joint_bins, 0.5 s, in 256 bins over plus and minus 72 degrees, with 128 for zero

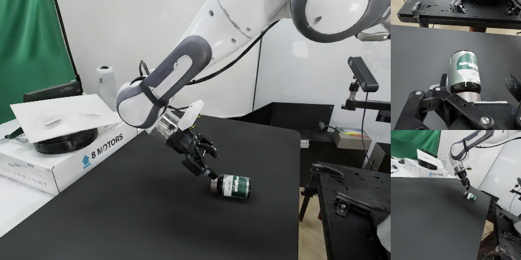R joints 4 48 -9 -85 -3 79 -10, 465 -61 102, -81 -9 -58, -10 99 -2, 84. Camera 351 478 508, 29 -84 -46, -94 -33 0

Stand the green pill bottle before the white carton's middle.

127 139 128 143 126 115 125 255
